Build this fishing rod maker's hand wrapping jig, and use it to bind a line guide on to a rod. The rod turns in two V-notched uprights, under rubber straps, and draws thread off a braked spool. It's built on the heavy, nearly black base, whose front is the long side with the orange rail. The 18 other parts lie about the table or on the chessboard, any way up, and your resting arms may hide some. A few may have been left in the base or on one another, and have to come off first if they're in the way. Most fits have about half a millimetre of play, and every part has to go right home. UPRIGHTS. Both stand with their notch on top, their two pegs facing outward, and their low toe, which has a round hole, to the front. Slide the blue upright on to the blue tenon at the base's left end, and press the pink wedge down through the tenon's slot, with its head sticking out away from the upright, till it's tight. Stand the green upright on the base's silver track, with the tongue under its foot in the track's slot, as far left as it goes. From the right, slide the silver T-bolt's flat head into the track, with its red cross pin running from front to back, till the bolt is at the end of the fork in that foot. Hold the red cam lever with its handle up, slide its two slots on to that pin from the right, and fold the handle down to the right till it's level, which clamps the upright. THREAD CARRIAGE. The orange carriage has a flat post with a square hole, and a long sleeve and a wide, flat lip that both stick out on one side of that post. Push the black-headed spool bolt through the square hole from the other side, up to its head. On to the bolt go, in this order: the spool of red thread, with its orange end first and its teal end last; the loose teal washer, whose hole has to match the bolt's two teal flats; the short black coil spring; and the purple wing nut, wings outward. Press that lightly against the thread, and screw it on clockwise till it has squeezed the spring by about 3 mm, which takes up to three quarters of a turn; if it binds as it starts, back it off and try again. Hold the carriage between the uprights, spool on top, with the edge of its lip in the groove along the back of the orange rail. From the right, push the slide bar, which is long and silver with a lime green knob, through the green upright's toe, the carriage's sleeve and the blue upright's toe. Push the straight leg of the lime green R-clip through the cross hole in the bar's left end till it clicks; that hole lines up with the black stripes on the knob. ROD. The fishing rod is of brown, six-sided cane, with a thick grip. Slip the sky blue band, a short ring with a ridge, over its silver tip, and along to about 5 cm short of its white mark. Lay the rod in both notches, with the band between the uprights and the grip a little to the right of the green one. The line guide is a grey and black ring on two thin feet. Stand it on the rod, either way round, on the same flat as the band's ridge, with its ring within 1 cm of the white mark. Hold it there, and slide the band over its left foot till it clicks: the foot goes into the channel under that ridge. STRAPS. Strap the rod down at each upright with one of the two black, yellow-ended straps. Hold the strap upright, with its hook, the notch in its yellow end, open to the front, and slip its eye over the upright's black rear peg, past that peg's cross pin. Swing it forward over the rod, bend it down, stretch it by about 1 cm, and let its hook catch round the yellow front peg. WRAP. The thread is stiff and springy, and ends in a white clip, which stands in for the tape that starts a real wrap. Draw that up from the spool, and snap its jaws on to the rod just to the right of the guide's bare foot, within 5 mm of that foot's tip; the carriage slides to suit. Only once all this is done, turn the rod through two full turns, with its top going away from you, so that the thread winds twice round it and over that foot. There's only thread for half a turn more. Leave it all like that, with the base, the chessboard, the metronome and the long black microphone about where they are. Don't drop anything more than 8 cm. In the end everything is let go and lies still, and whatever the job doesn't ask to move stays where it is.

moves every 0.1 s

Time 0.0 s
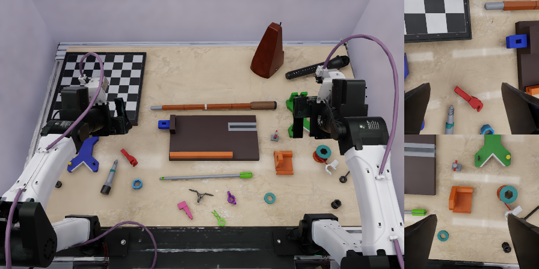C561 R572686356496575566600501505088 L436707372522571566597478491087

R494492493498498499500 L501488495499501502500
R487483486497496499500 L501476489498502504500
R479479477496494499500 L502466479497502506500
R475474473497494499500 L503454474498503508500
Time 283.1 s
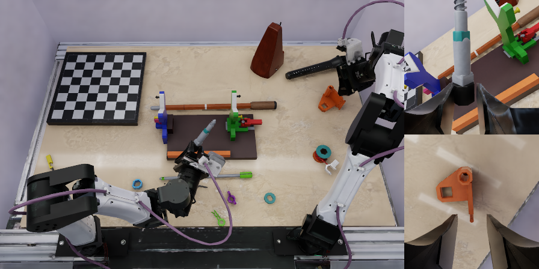C561 R616718409478586546589498546036 L498700350532501595584546471025

R495502499499497503500
R497500502500497502500
R497500503500498502500
R497500503
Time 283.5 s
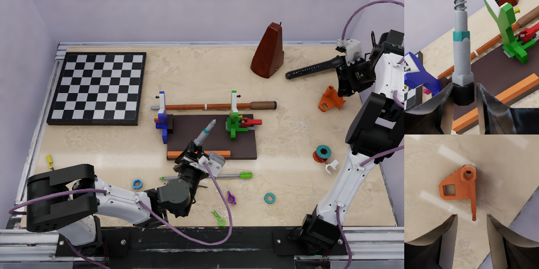C561 R616719408476586545588500548036 L498700350532501595584546471025

R498501503
R498502502
R499501501
hold
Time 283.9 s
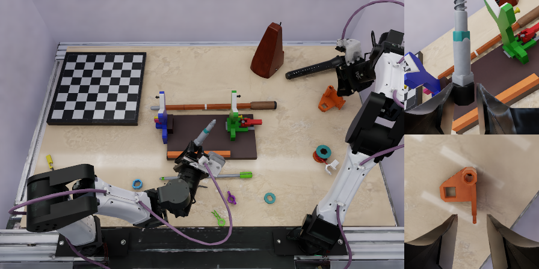C561 R615719409474586544587501549036 L498700350532501595584546471025

hold
hold
R498509503
R496518506
R496519506
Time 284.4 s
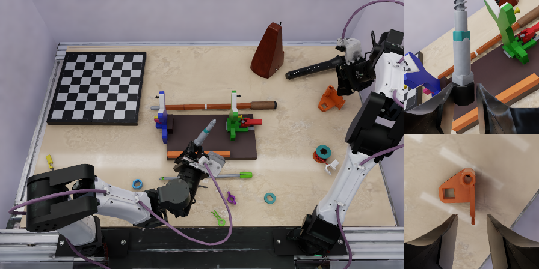C561 R616719410475585545587500549036 L498700350532501595584546471025

R496525506
R495528504498499501500
R495527504
R494525503
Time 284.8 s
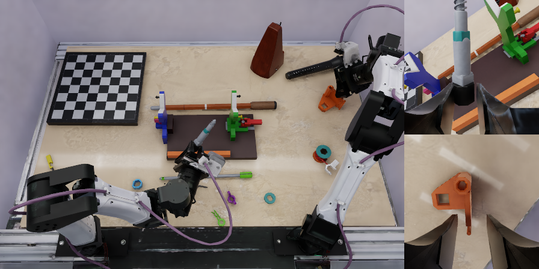C561 R616725411474586545587501549036 L498700350532501595584546471025

R493519502
R492517502
R492516502
R492519502
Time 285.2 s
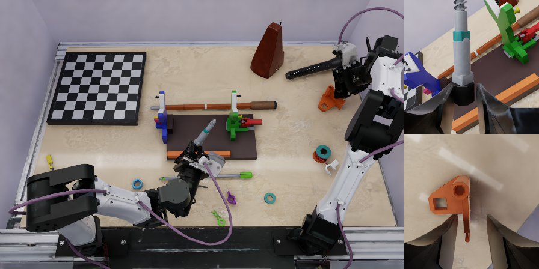C561 R616727412474585545587500549036 L498700350532501595584546471025

R492520502
R492520501
R492516500
R492513499
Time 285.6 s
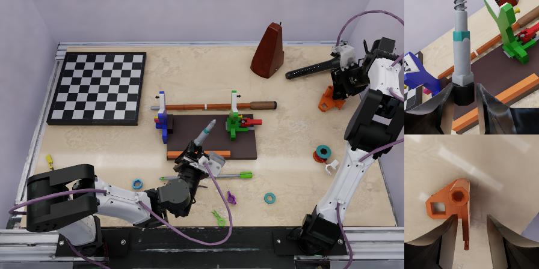C561 R616729412474586545587500549036 L498700350532501595584546471025

R493511499
R493510499
R493511498
R493509498
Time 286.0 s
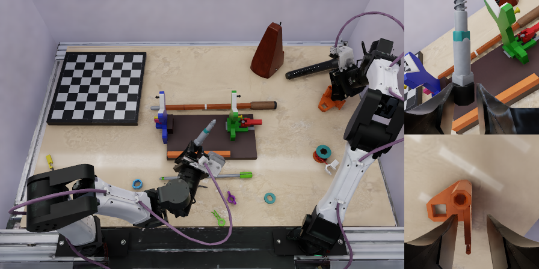C561 R615731412474586545587501550036 L498700350532501595584546471025

R496506499
hold
hold
hold
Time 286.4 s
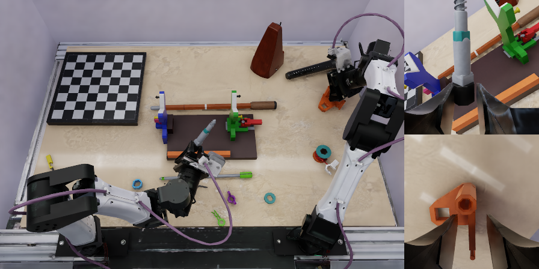C561 R614732412473586544587501550036 L498700350532501595584546471025

hold
hold
hold
R501500499500501500464
R500500499500500500464
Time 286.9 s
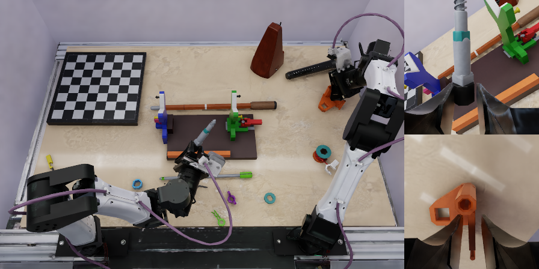C561 R614732412473586544587502549015 L498700350532501595584546471025

R500500499500500500477
R500500499500500499494
R500500499500500499494
R500500499500500499494
R501492499
R501485499
R501477499
R501470499
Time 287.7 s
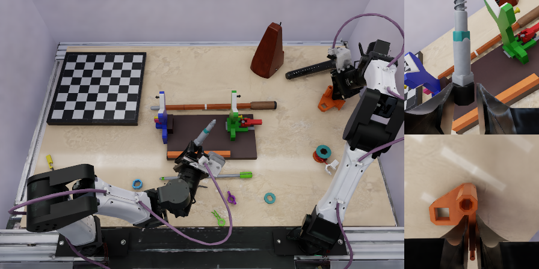C561 R613732412473586543587503549007 L498700350532501595584546471025

R501470500
R503472503
R503477504
R502480503
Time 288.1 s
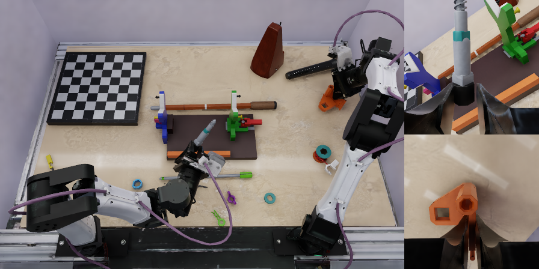C561 R613730411472587542587504549007 L498700350532501595584546471025

R503480505503500498494
R503479506503500498494
R503481506504500498494
R502486504503500499494
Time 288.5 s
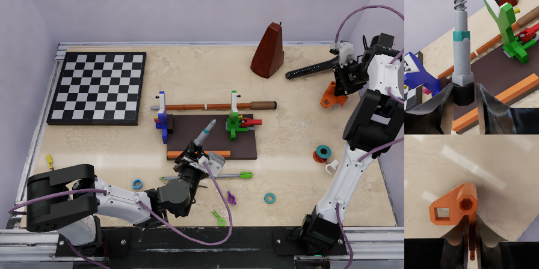C561 R614726412473586543587502549007 L498700350532501595584546471025

R501493500
R500494500
R500494501
R500494501
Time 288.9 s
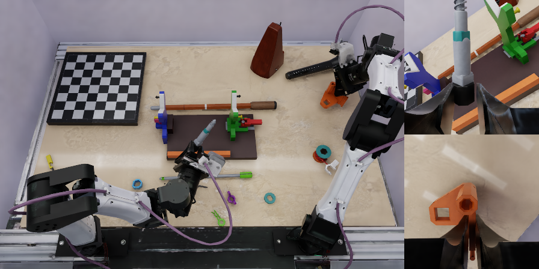C561 R613726412473586543587503549007 L498700350532501595584546471025

R500494501
R500494501
R500496501
hold
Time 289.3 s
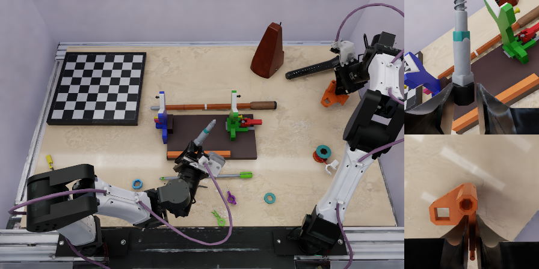C561 R614725412474586544587502549007 L498700350532501595584546471025

hold
R500502500
R499502500
R500502500
R499502500
R500502500
R499502500
R500502500
R500502500
R492493497498499503494
R483484493496499506494
R471478488495498509494
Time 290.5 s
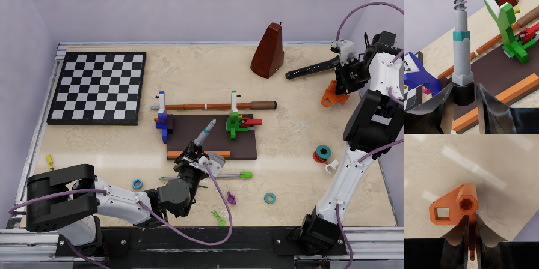C561 R613723411473586543587503549007 L498700350532501595584546471025

R462473484494498510494
R455474480493498511494
R451472478494498511494
R451474476494499511494
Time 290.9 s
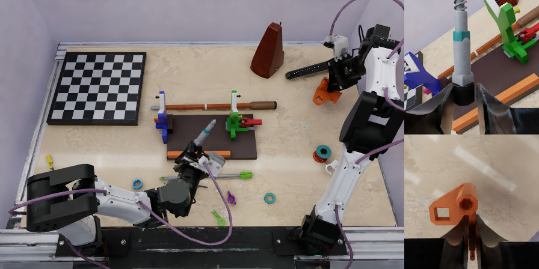C561 R602715408466585539585510552007 L498700350532501595584546471025

R451478473493500512494
R464489477492500510494
R464493478492500510494
R462494477491500510494
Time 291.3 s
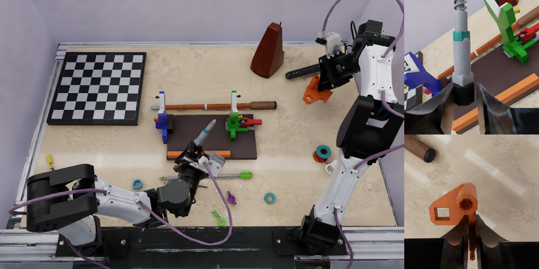C561 R592709404460584537584516552007 L498700350532501595584546471025

R456492473490500510494
R463491478492500509494
R462487479493500509494
R462487477493501509494
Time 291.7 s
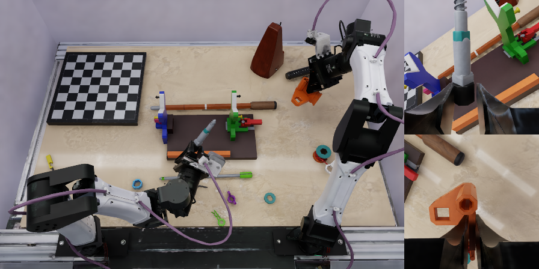C561 R581705399456583534582522553007 L498700350532501595584546471025

R458488473491501510494
R466493477492501508494
R463490479492500509494
R463490478492500509494
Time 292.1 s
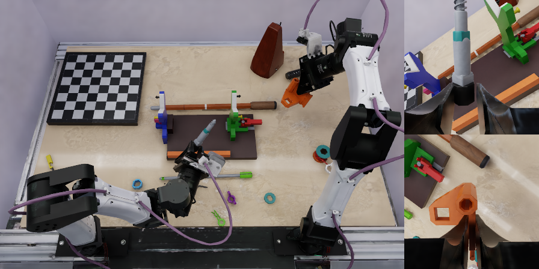C561 R572700395452582532581527553007 L498700350532501595584546471025

R458489475490500510494
R466492478491500508494
R465489477492500508494
R465489477491501508494
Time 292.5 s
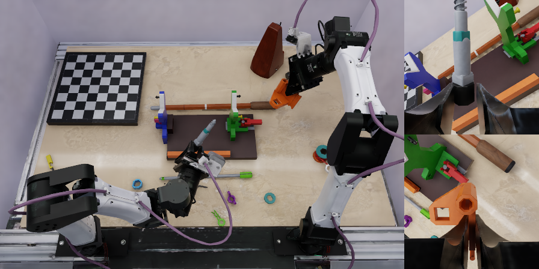C561 R562696391448580529578532553007 L498700350532501595584546471025

R460487474490500509494
R467491479491500508494
R466490478491500508494
R466489478490501509494
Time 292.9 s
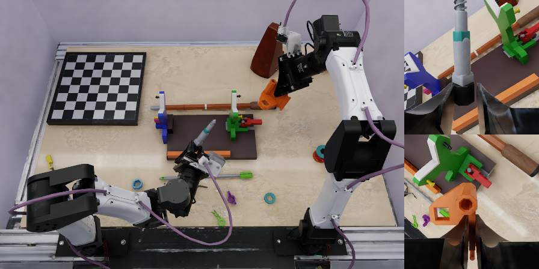C561 R552691386443578526576538553007 L498700350532501595584546471025

R461487475490500509494
R468490479491500508494
R466489478491500508494
R466489478490500508494
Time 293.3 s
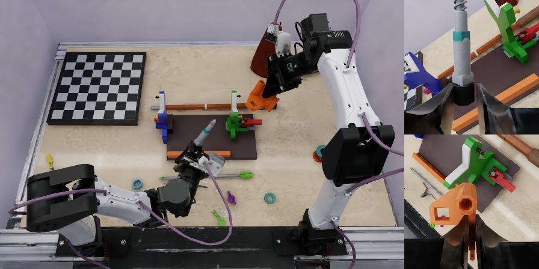C561 R542686382439575524573543552007 L498700350532501595584546471025

R461487476489500509494
R469491480490500507494
R469490480490500508494
R472491481491500508494
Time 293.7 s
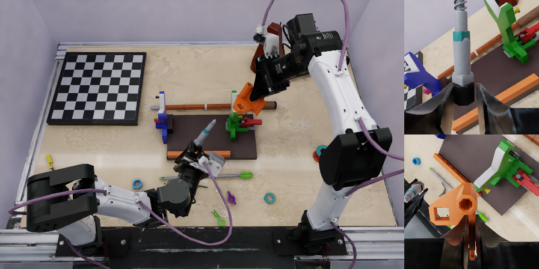C561 R533683377435573519570550551007 L498700350532501595584546471025

R471491482491500508494
R471491483492500508494
R476494486493500507494
R480498490493500506494
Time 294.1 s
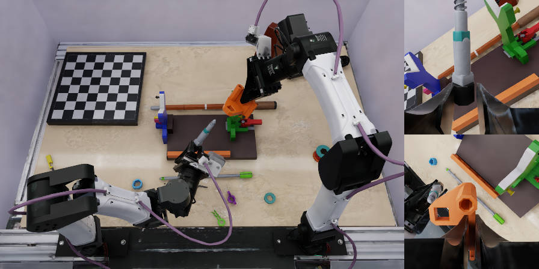C561 R526679372431570516568555549007 L498700350532501595584546471025

R484502492494500506494
R484504493494499506494
R485505493494499505494
R486503494495499505494
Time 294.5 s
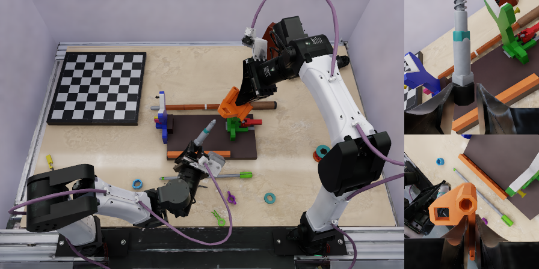C561 R523679371429569514566559547007 L498700350532501595584546471025

R486502494496499505494
R486503493496499505494
R489502495496499505494
R491502497497499504494
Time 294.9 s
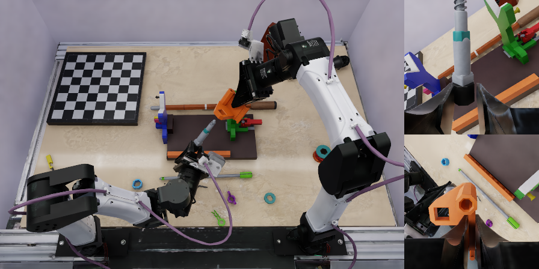C561 R520679369427567513565561546007 L498700350532501595584546471025

R494502498497499503494
R495503498497499503494
R495504498497499502494
R495504498497499502494
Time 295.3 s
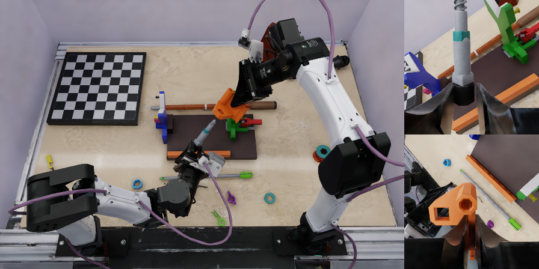C561 R519679369426566512564562546007 L498700350532501595584546471025

R496504498497499502494
R497503499
R498503500
R499503501
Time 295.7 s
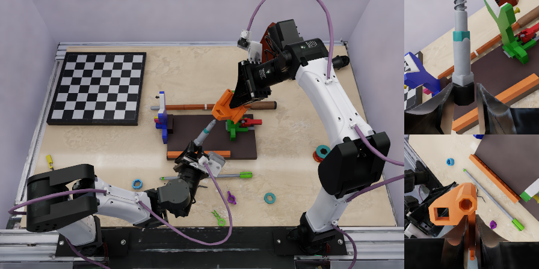C561 R519679369425565511562564546007 L498700350532501595584546471025

R500503501
R500503501
R500503501
R500503501
R500503501
R500503501
R500503501
R500502501
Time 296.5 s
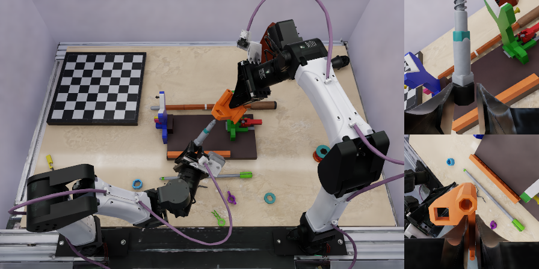C561 R518679369425565510562564545007 L498700350532501595584546471025

hold
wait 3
R500502499
R499505498
R498508497500501500494
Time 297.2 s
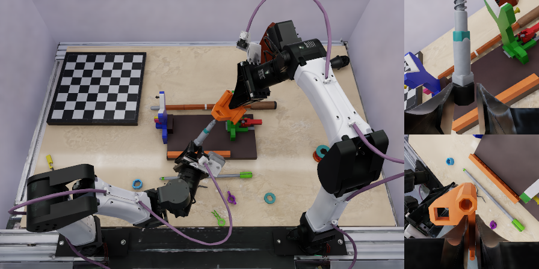C561 R518681369425566509562565544007 L498700350532501595584546471025

R498509496
R498503498
R500496500504501500494
R500491501505501501494
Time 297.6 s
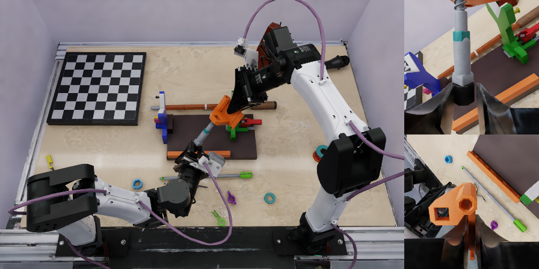C561 R517685368425566508562566542007 L498700350532501595584546471025

R501491500505501500494
R502491499504501500494
R502491499504501500494
R502492499504501500494
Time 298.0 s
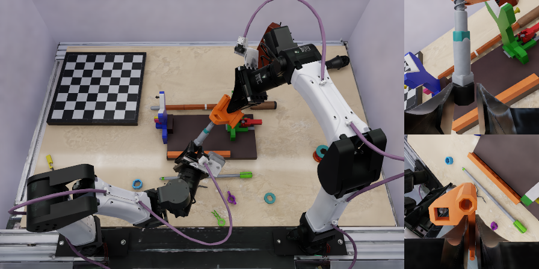C561 R517684368425566508562565543007 L498700350532501595584546471025

R502494499503501500494
R502498500
R501502501
R501504502
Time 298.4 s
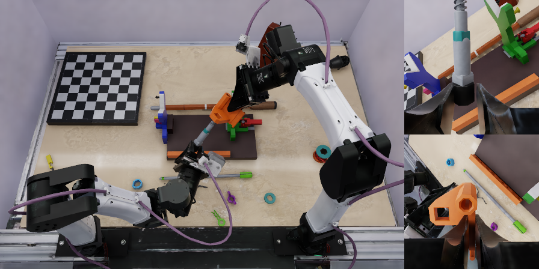C561 R517681367425565511562564545007 L498700350532501595584546471025

R501504502
R500504501
R500503501
R500503501
R500502501
R500502501
R500502501
R499504500
R498506500
